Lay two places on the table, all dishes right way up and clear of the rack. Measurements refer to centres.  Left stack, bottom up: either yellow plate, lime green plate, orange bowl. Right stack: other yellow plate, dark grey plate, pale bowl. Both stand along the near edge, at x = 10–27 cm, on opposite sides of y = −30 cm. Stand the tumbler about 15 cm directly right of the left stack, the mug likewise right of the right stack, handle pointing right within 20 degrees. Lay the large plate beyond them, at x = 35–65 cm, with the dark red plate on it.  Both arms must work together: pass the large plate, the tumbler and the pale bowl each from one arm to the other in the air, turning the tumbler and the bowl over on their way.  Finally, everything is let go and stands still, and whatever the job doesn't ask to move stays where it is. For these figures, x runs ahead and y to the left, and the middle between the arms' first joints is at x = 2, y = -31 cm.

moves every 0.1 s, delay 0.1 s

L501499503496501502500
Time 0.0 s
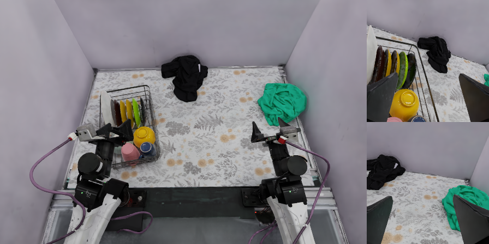C560 R574671353486476596599489512090 L437664349502488599590456493090

L502498505492503503500
L502496509485505506500
L501488509482508508500
L502485508481511508495
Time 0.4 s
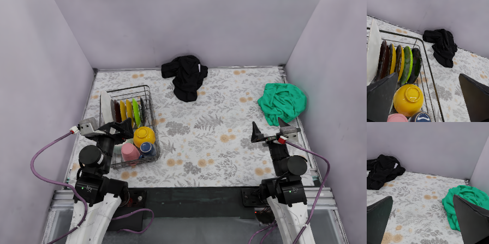C560 R574671353486476596599489512090 L436665352500502600591459501090

L504489507479515509495
L502493507477516509489
L498493507477516508492
L490493509477516507484
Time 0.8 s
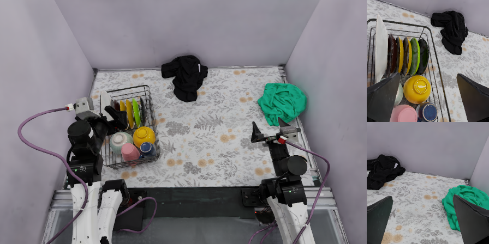C560 R574671353486476596599489512090 L432662358506527596594466504079

L483493509477515505488
L478494510477513503480
L477495511478512501487
L487496504485511501491
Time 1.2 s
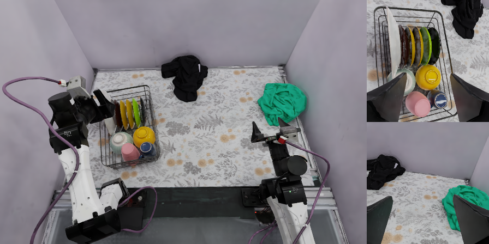C560 R574671353486476596599489512090 L422661365511552585595469506056

L485500504486510499490
L483501506487509498491
L484497508489508498493
L482507511489507496500
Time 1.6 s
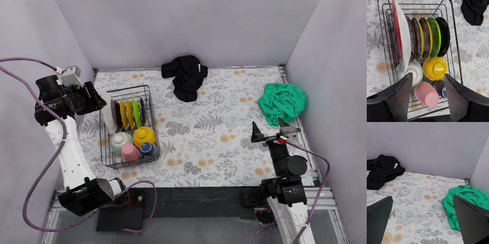C560 R574671353486476596599489512090 L414663371516565574595469507047

L486513508489507495500
L484512509491506495500
L488508508494505496500
L495507505496504496500
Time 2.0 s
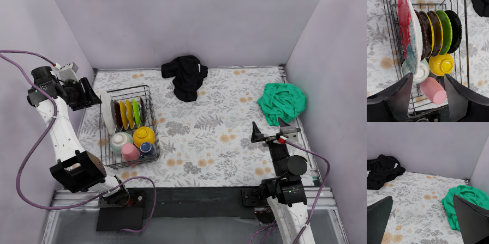C560 R574671353486476596599489512090 L408671375522574564593465509047

L500503503499504497500
L500502504500503497500
L500502505501503497500
L500502505501503497500
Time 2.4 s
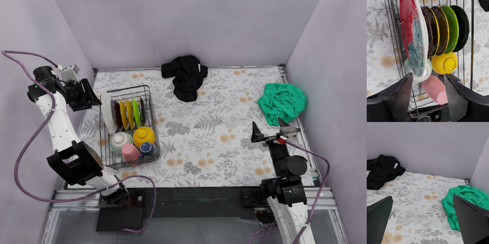C560 R574671353486476596599489512090 L407675376524577560593464509047

L501500505502503498500
L501500505502503498500
L501500506502503498500
L501501506502503498500
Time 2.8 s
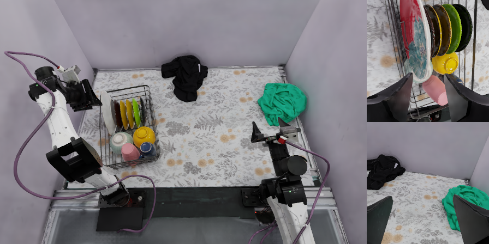C560 R574671353486476596599489512090 L406677377525578558592463510047

L501500506502503498500
L502497504503503498500
L502495503503503498500
L503493503504503499500
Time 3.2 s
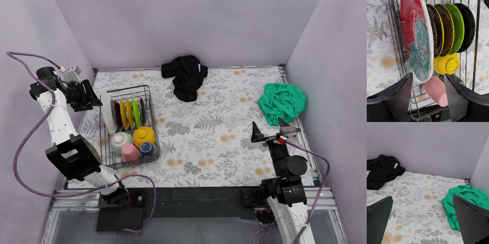C560 R574671353486476596599489512090 L406679378526578557592462510047

L503493502504502499500
L503492502504502499500
L503492502504502499500
L503493501504502499500
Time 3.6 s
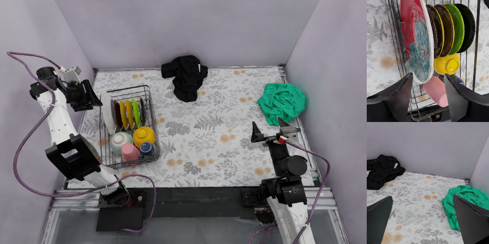C560 R574671353486476596599489512090 L406679378526578557592462509047

L502493501503502499500
L501494501
L500495500
L499496500
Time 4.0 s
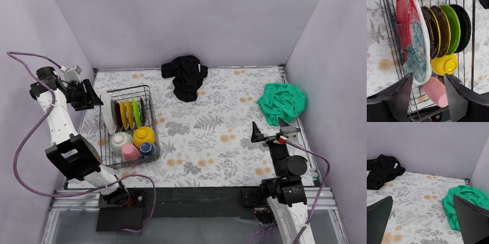C560 R574671353486476596599489512090 L407679379529576558592460506047

L498496499
L498497499
L499498499
hold
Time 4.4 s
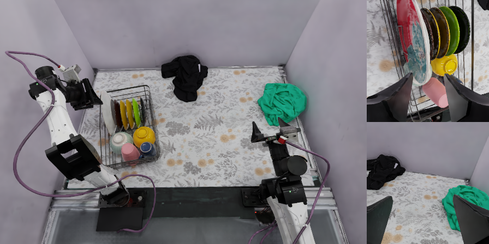C560 R574671353486476596599489512090 L406678379528576559592461506047

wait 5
L502506503
L503512508501499501500
L505519511
L508525512
L507521510
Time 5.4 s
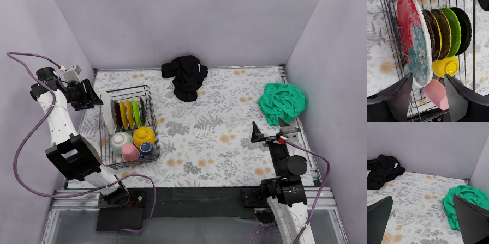C560 R574671353486476596599489512090 L407681380529576559592461506047

L505517510500498501491
L503515508501497501491
L504516507500497501494
L504514505
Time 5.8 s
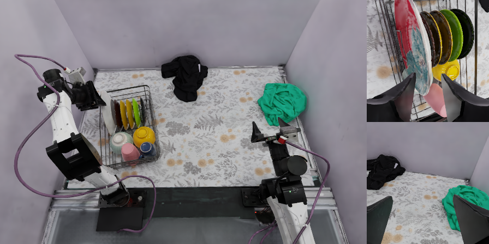C560 R574671353486476596599489512090 L409685382529575559592460506038

L504512505500498501495
L504512505500498501495
L505515503
L505515504
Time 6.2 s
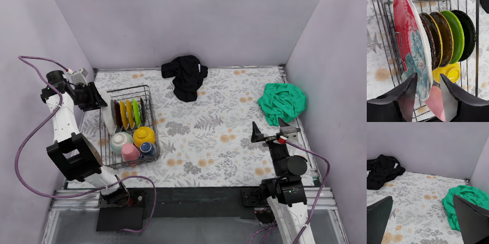C560 R574671353486476596599489512090 L409687383529575560592460506033

L504513504
L503510503
L502509502
L502508501
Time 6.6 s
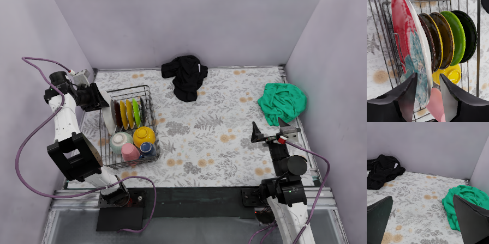C560 R574671353486476596599489512090 L410688384529575560592460506033

L502507500
L502507500
L503507499
L502506500
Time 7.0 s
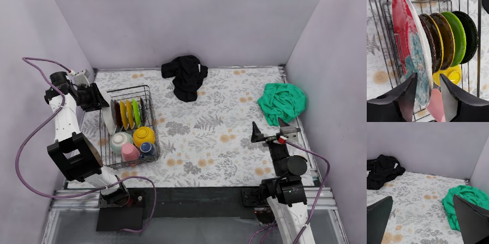C560 R574671353486476596599489512090 L410689384528575560592461506033

L501504501
hold
hold
hold
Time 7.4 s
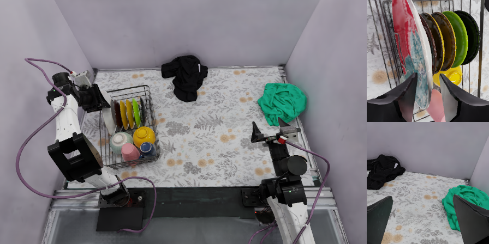C560 R574671353486476596599489512090 L410690384527575560592461508033

hold
hold
L501500499499501500467
L501500499499501500467
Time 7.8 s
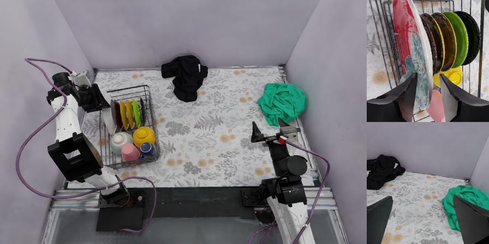C560 R574671353486476596599489512090 L410690384527575560592461508021

L500500499500501500479
L499500499500500500495
L499500499500500500495
L500500499500501500495
R498500504499499501500 L501488498499501500495
R496500507497498503500 L501477496
R493500512495497505500 L502462494497501499495
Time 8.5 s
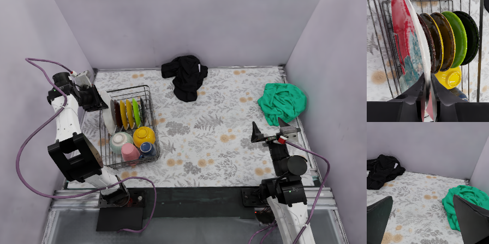C560 R574672354485477596599489512090 L411689383527576559592461508006

R491498516494495508500 L502450496
R490492513497495508500 L502453500
R489485512498494510500 L500453500501503504495
R488479511499494512500 L498454499501505509495
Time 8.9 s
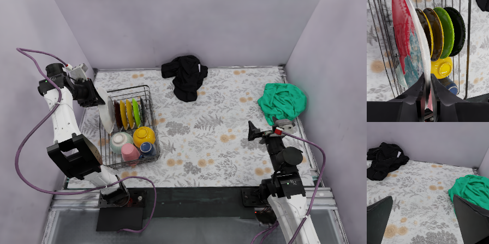C560 R572678359483489598599495516090 L412677381528578556591461510006

R490477509500494511500 L496463501501505509495
R490481510498494512500 L498466502504508515495
R490483511497494513500 L502470502505511519495
R488484512495493514500 L509472503505515521495
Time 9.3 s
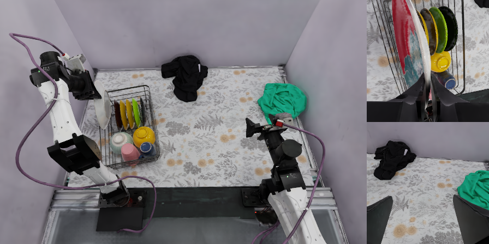C560 R569677362480494598598505520090 L412667380522581554596471505006

R487485514494493515500 L515472504506518521495
R488486513493494515494 L514476503506518522495
R488485512493494515494 L511479502506517523495
R489485511493494515493 L510481503507517523495
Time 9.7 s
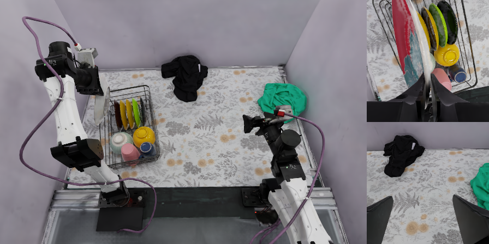C560 R566678366475503597595519524084 L419660379517584552598490485006

R490488510492494515500 L510480506509517523495
R491491509491494515495 L512478507511516523495
R490493508490494515500 L514474507514516524495
R490494507489494515495 L518472506517517523495
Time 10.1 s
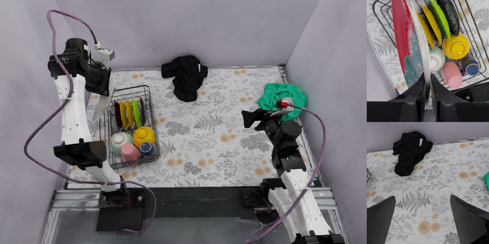C560 R565678370471509595591533525079 L426660378511587548594507467006

R490494507489494515500 L519470505519517522495
R491495506489495515500 L522473506520517521495
R491495506489495515500 L524476510521517520495
R491495505489495515495 L528480515522517519495
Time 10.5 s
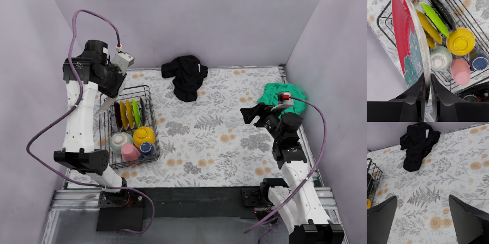C560 R563680372466517592585547523077 L436658375508585552582525448006

R491494506489495515495 L531481518524517517495
R492493506489495515495 L533480520525517516495
R492493506489495515500 L535478522527517514495
R493492503492496512500 L523475524525511510495
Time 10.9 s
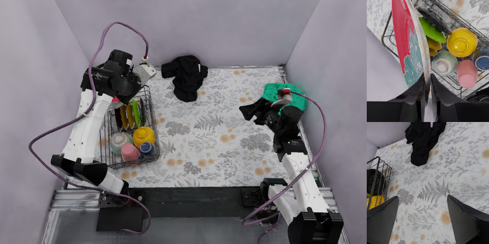C560 R561681375460525588578560519071 L449661373509582556563539433006

R493493503492496512500 L524475525526510508495
R493491503493496512500 L528475525526511507495
R495491504494497510500 L523475523525509506495
R495493505493497510500 L531475522525512505495
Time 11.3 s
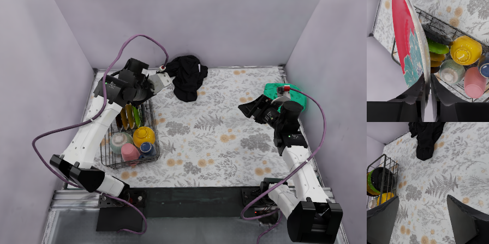C560 R560683376456529585572568514071 L459664374512578561547550427006

R494492505493496511500 L534474524527512504495
R495491505494497510500 L528473524526509503495
R495492505493497510495 L532474523527510502495
R494492504492496511495 L536474524528512501495
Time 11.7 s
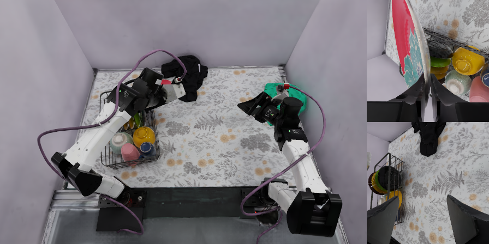C560 R559684377452531582566574510070 L469668374518575564532557424006

R494491505493497510500 L530472524527510500495
R495493505492497510500 L534473523528511499495
R494494505492497511500 L538472523529512498495
R495492504493497510500 L534471523528510497495
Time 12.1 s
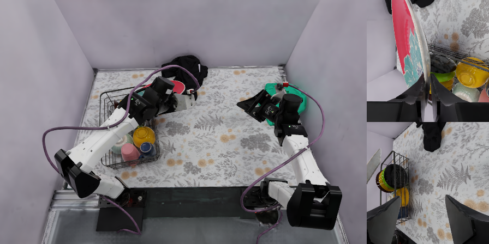C560 R557684378447534578560580505066 L478673375525570567517565426006

R495493505493497510500 L537473521528510496495
R495492505493497510500 L539473521529511495495
R496492506493497509500 L537473521528509494495
R496493506493497510500 L537475519527510493495
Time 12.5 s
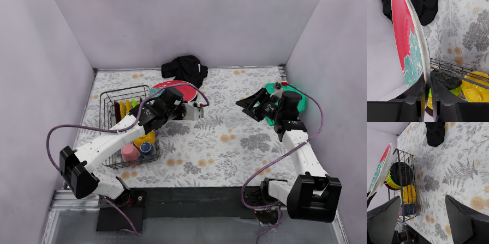C560 R556685380444536574553585500066 L488681374533566568501571430006

R496493506492497510500 L539475520527510492495
R496493505493497509500 L539476521527509491495
R496493506493497509500 L542481520526510491495
R496493506493497509500 L544484520526511490495
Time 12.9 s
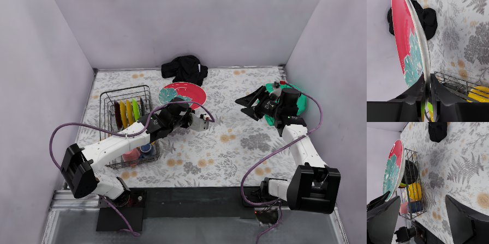C560 R555686381440537571547588494066 L496687374540560569491577437006

R496494506493497509500 L544487521525511490495
R497493504495498508500 L536479519522508490495
R498492503496498507500 L534474519521506489495
R498491502497498506500 L533468519521505487495
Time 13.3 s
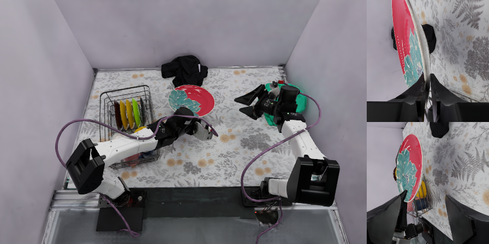C560 R554686383437538567542590489066 L503697374546558568482581444006

R498492504497498506500 L532468519520505486495
R498493504497498505500 L529472517518504487495
R499493503497498505500 L526472515517504488495
R499492503498498504500 L524469515517503488495
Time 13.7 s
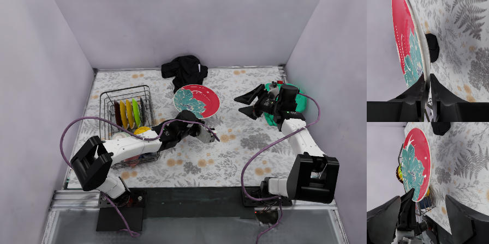C560 R554687383435538566540591486066 L507700375550554568480583449006

R499491502498498504500 L523466515516502488495
R499492502498498504500 L522465515516502487495
R499492502498498504500 L522466515516502487495
R499493502498499504500 L521467514516502488495
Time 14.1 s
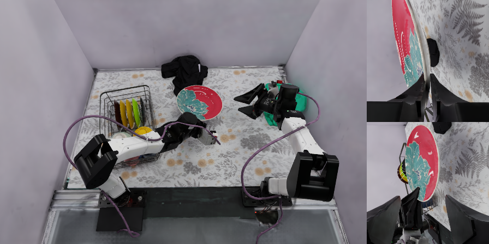C560 R554686384434538565538591485066 L510702375553552567479585451006

R500494502499499503500 L519466514515501488495
R499496501 L518464514514501488495
L516461514514500487495
L515460514514499487495
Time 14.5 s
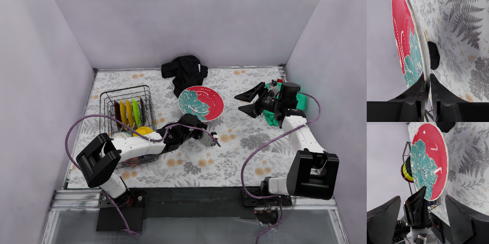C560 R554685384432537564536592485066 L511703375554552567477585453006

L514461514513499487495
L514462514513499488495
L513463514513499488495
L512465513512499489495
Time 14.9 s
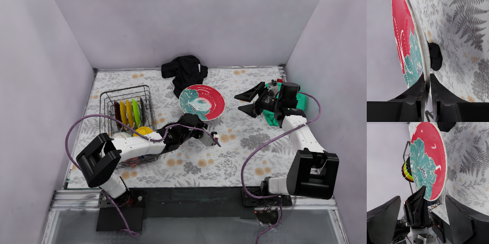C560 R554685384432537564535592484066 L512702376555549568478587455006

L510468511510498489495
L509471509508498490495
L508476507507499491495
L507480505505500493495
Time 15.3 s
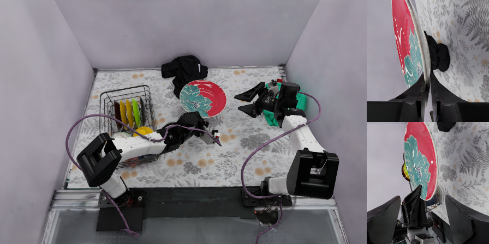C560 R554685384432537564535592484066 L513698378556542571483590460006

L506484504503500494495
L504489502502500497495
L503493501
L502497500
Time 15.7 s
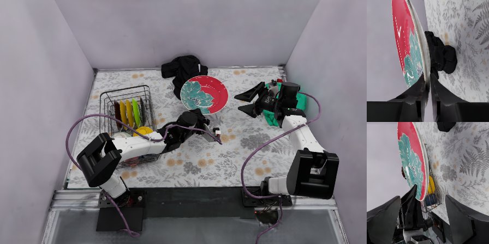C560 R554685384432537564535592484066 L514694379558537573487592463006

L501500500
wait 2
L499502500
L499503499
L499503499
L499503499
L499503499
L499503499
R494502505501501500500 L499503499
R487503510503501500500 L499503499
R479507515504502500500 L499503499
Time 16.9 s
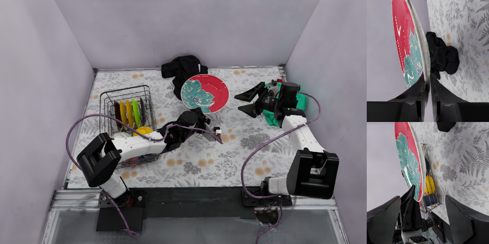C560 R553685385432537564535592484066 L515693379558537573487592464006

R475509517505502500500
R483510513504503501500
R487512511503504501500
R490514510502504500500
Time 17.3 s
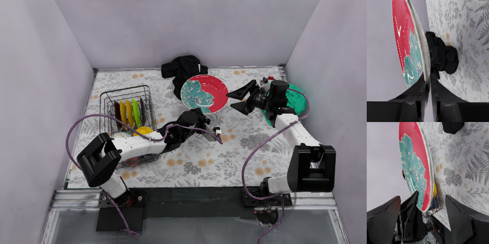C560 R545686389431534564535593488066 L515693379558537573487592463006

R488514509501503500500
R491512505
R494512504
R495511503
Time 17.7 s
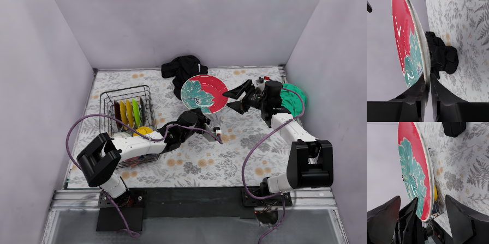C560 R542687391432534565535593489066 L515693379558537573487592463006

R493513502
R492514502
R492514502
R493513502
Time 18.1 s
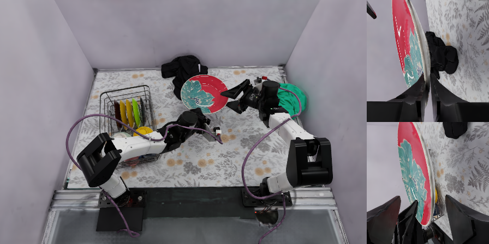C560 R540688392432533565535593489066 L515693379558537573487592463006

R496512501
R498510499
R500509499
R500509498
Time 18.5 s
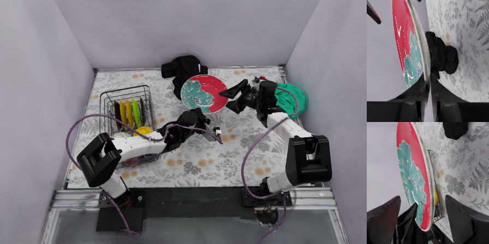C560 R539689393432533566535593489066 L515693379558537573487592463006

R500510497
R500510497
R500508497
R500503499
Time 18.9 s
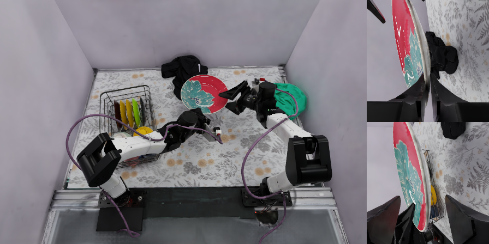C560 R539692392433534566535593487066 L515693379558537573487592463006

hold
hold
hold
hold
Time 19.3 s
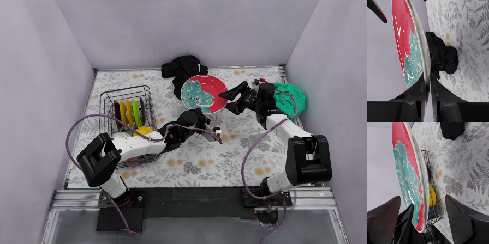C560 R539691392433534567535593488066 L515693379558537573487592463006

hold
R500500499500499500460
R500500499500499500460
R500500499500499500460
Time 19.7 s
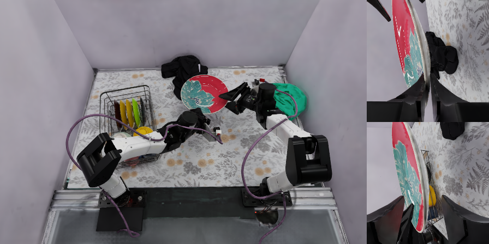C560 R539691392433534567535593488028 L515693379558537573487592463006

R500500500500499500471
R500500500500499500476
R499499499500499501491
R498497499500499501494 L500503499
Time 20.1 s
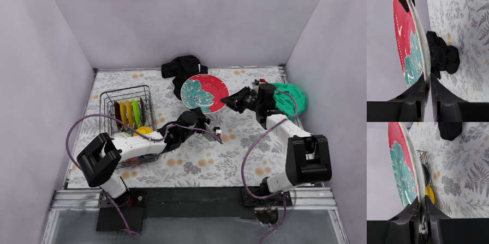C560 R539692393434534567536593488006 L515693379558536573487592464006

R498497499500499501494 L500503499
R498497499500499501494 L500502499
R498497499 L500502499
R498497499 L500502499
R499497499 L499502500499500500540
R499497499 L499502500499500500540
R498496500 L499504499499500501539
R498491502504499501494 L498510497497501503507
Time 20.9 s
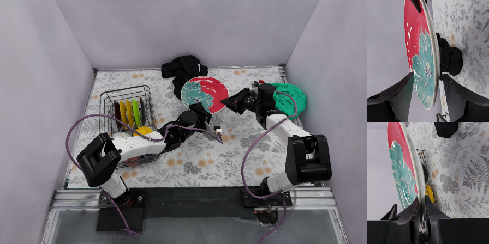C560 R539695392434538565536592483006 L515690380559533574490594466046

R498487503506499502494 L497512497496500504500
R498487503506499502494 L496511498496500504500
R498487503505499502494 L497511497497500504500
R499489503505499501494 L498509497497500503500
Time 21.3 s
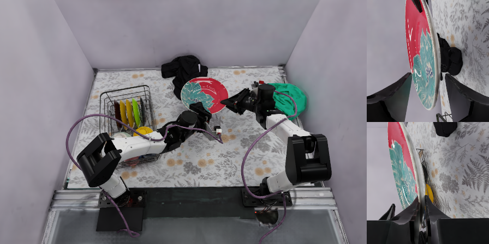C560 R539694392434537565536592484006 L515692379558535573488593465050

R499491502504499501494 L494502487
R500493502503500500494 L489496478
R500494502 L481491468496497498500
R501496501 L474490464493494495500
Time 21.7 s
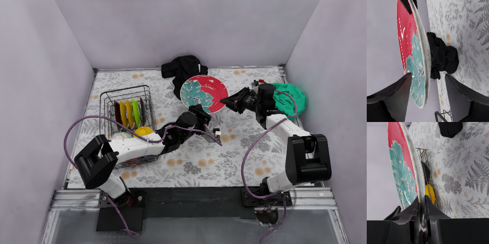C560 R539693392433535565535593487006 L514690374560536572488592464050

R501497501 L473495472492492496500
R502499501 L467504485488489494500
R503501501501502500494 L463512495485486492500
R506505501501504500494 L459517503482484490500
